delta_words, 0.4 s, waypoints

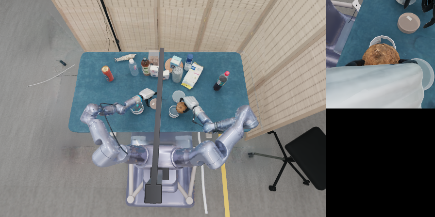R 138 1107 377, -58 80 -16, -27 0 96, 54, tips -13 91 121, -24 136 140, -27 79 86, -39 82 70, -56 79 65. L -75 1178 450, 44 82 -36, 63 0 77, 95, tips 14 76 133, 26 158 138, 30 80 88, 41 82 68, 57 79 64. Camera 1213, 0 95 31, 100 0 0

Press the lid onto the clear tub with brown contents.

R left 48 down 7 near 11 tipleft 1 close 18t500500500i500500500 L right 11 down 19 near 9 tipaway 0 open 3t500501500i500499500
